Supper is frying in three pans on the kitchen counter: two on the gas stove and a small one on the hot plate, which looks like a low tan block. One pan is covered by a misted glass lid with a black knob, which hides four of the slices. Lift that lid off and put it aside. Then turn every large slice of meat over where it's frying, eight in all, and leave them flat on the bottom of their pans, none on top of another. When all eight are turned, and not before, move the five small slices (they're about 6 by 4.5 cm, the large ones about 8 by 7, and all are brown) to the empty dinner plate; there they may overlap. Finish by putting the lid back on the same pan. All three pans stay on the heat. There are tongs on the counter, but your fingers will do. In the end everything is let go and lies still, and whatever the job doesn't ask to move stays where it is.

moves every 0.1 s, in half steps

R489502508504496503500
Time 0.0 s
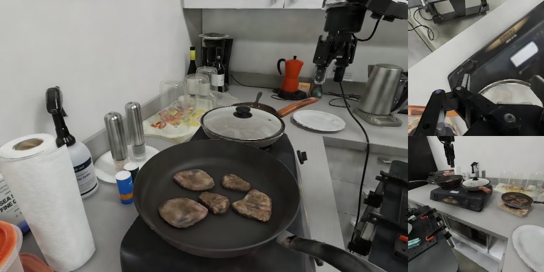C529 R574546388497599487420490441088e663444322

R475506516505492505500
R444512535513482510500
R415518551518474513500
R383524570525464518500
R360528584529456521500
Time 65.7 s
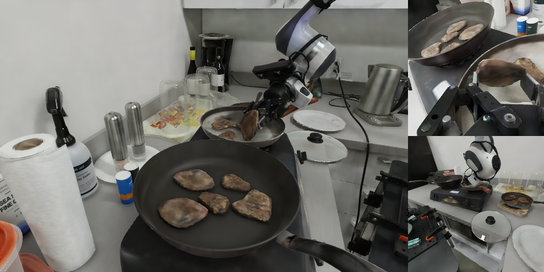C529 R530578399434541437445530578064e626462378

R489516478492494499490
R487514478494494499524
R487512478494494499524
R487512478494494499524
R489510480494494499517
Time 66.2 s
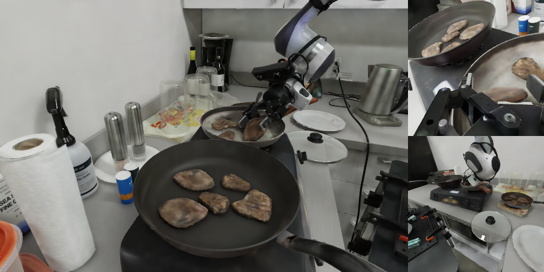C529 R530579398435541436444531577083e626463378

R490508484494496499509
R495502491
R501498496
R502494498
R504494501
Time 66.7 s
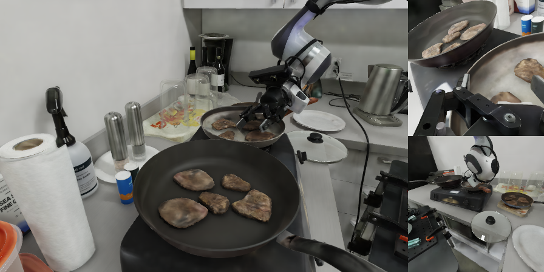C529 R528580397435539435443533576088e624464380

R506494499
R506496499
R506498499
R506498499
R504498499
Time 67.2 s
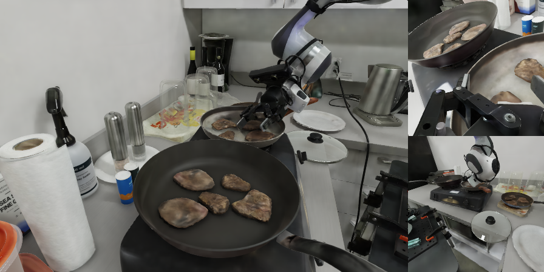C529 R529580397436539434443533575088e625464380

hold
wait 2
R502488498505500495500
R502478498508500489500
R504460503518500475500
R503446505528498464500
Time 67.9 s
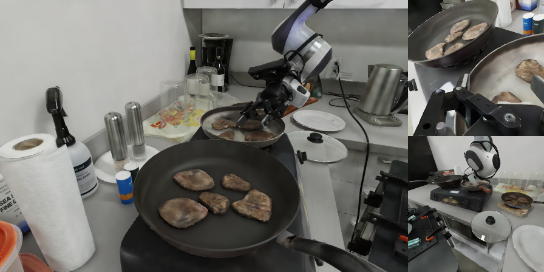C529 R529577397439545434444535575088e626462377

R506438513545494451500
R509434520558492443500
R515446533571486441500
R517458543577482440500
R518470554578480442500
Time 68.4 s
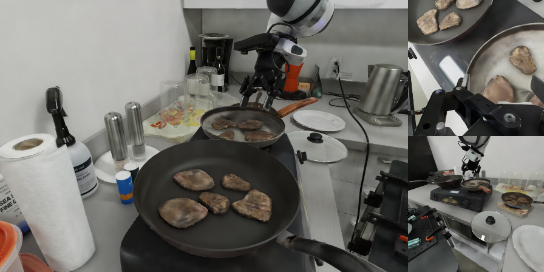C529 R532567402470584455447525581088e627452361

R516480561578478444500
R514484565578476444500
R511486567576474446500
R506486560569476451500
R504486551560478455500
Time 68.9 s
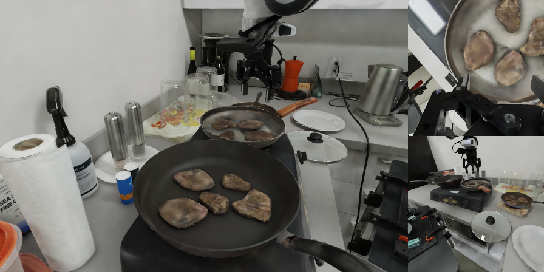C529 R537563413510600502440504580088e625450354

R502492539542484464500
R497498530531488473500
R493506519515492484500
R492510511506494491500
R491510505499496494500
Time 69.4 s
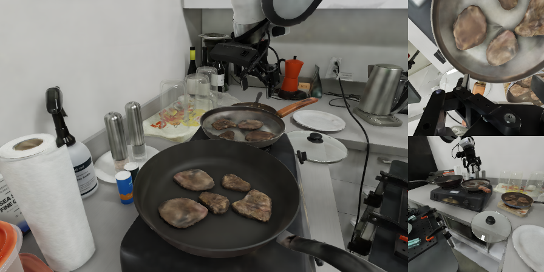C529 R538562418522595520436498577088e622451353

R491510503
R488510498
R488510498
R488510496
R492506497
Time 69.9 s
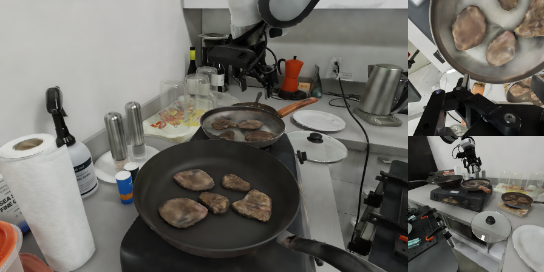C529 R537563418524595520436500577088e620452353

R496504499
hold
hold
hold
R501498496
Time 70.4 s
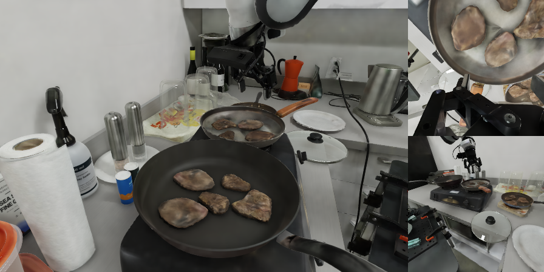C529 R537563418524595520435500576088e619453354

R501498496
R501498496
R501498496
R501498496
R501498496
R502504500505500495500
R501508506512498490500
R501522520524494476500
R498534536538492464500
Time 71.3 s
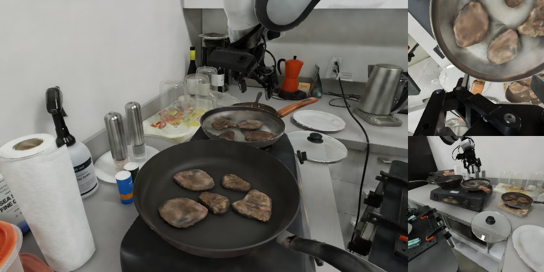C529 R538563418530592525433502574088e617454354

R496560546546492457500
R491578553546492457500
R492590549538494468500
R492594547528496478500
R493584539520498489500
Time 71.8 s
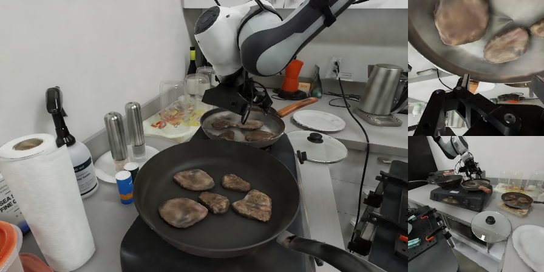C529 R540577423547576544430503571088e605463358

R492572533513498494500
R490556525510498500500
R485548518508498501500
R483538515508496503500
R484534514507496505500
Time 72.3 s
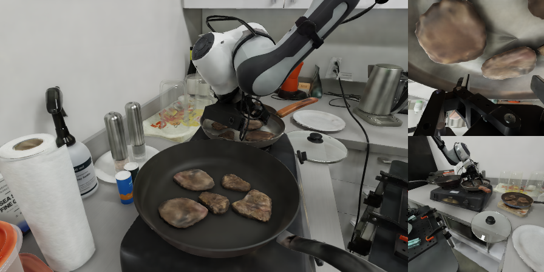C529 R541586425551574545430504572088e600468360

R484526514507496505500
R484522514507496505500
R484516514507496505500
R484514512507496505500
R484512512507496505500
R486512512507496505500
R486512512507496505500
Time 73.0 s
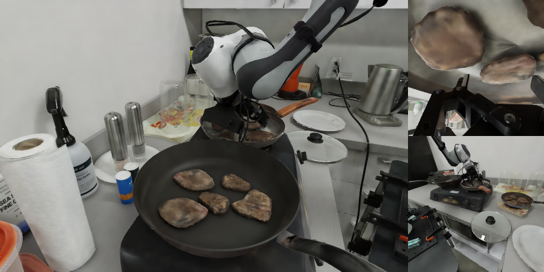C529 R540588426550574545430503572088e599469361

R486512512507496505500
R490510509506498503460
R493508505504498503460
R495504503502500500460
R498500502500500500460
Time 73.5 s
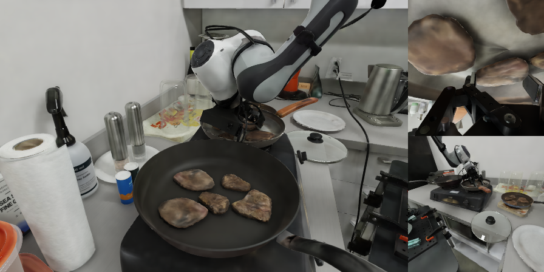C529 R539589427548573548429500571070e598470361

R502502500500500500460
R502502500500500500460
R502490500500500500460
R502478500
R502442500
R502406498
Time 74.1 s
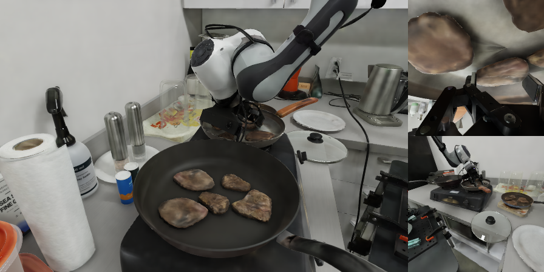C529 R538588428548573549429499571069e599469360

R505384497
R510378491
R512408486
R513442480492500497490
R516470476493502495490
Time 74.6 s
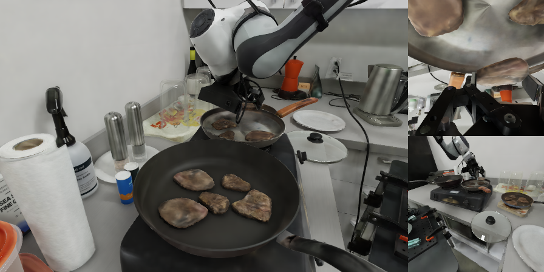C529 R537573430546573551429496570069e603464358

R518484477493502495490
R516488476493502495490
R516488478492502497490
R513486482492500497490
R510486487
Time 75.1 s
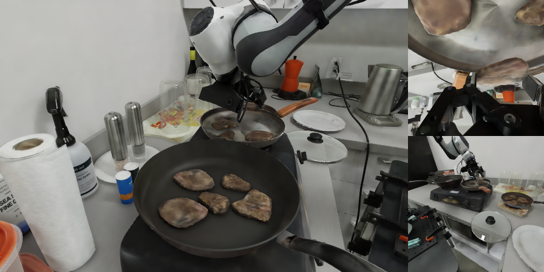C529 R538572428548573549429499571069e603464357

R508488491
R507494495
R504500499
R502504502
R499504504
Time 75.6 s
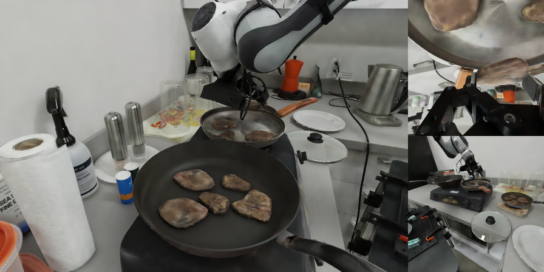C529 R539571427548573548429501571069e605462356

R497504504
R497504504
R495504503
R496502501
R496502501
R496502501
R495502503
R495502503
R495502503499492496490
R495502505495486491490
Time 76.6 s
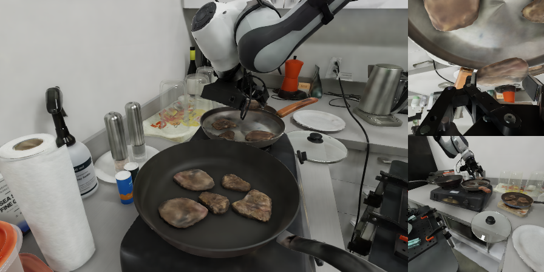C529 R539571427548573548428502570069e605462357

R495498507489468480490
R496496512485452469490
R495494515481434456490
R497492518478422448490
R497492518475416441490
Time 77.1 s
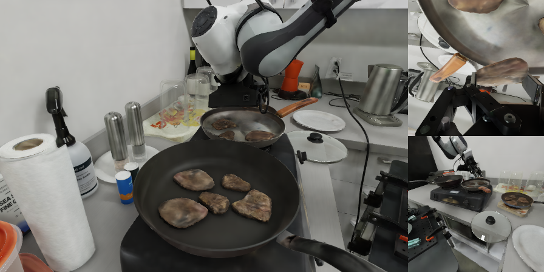C529 R538570428547569555413527541069e605462356

R499490518474414439490
R501486516474414435490
R501482516475414433490
R502480514475414431490
R502478514475416429490
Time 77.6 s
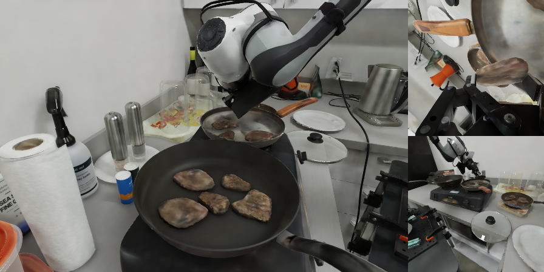C529 R537570430542563566425564487069e605461356

R504480515478416427490
R504480515478418425490
R504482513480420424490
R502484512480420422490
R500484512482422422490
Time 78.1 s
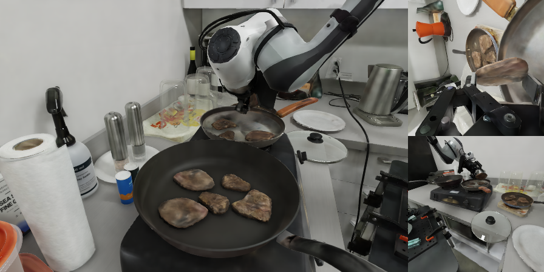C529 R537569432534556576478583449069e607460356

R500486512483422420490
R500488512485424418490
R500488512485424418490
R500492512487426417490
R498494512489426417490
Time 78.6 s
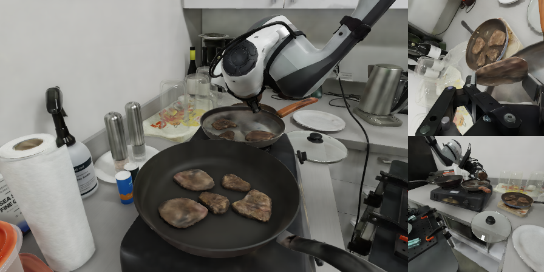C529 R537569435525550583545570445069e609459356

R498494512492428416490
R498496510492428416490
R498496510494430414490
R496496512494430414490
R496498512496430414490
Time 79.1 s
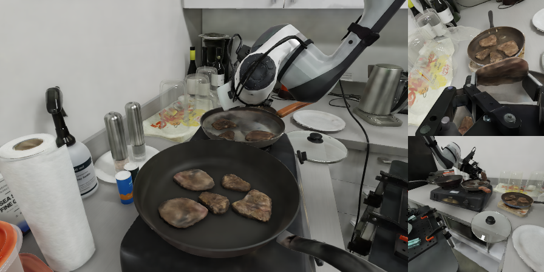C529 R536571437513545588592527472069e610458356

R496498512496432412490
R498502512499438421490
R498506510499444431490
R499516508500458449490
R499524506502468464490
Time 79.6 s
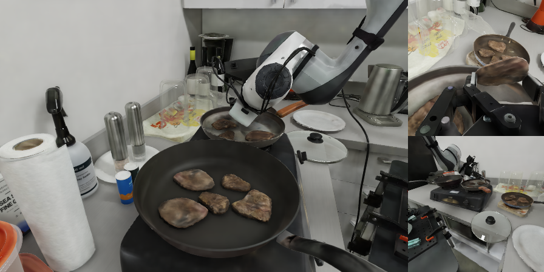C529 R536573438504544590598482505069e611458357

R497530506503480480490
R495536505502488490490
R493534505503492496490
R491530507502494498490
R489520508
